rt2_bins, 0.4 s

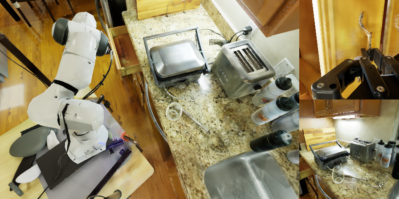R 414 540 -125, 69 -29 -67, -62 24 -74, 14. Camera 90 -339 871, 27 33 -90, 77 -64 0

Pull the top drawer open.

0 89 144 128 128 128 128 255
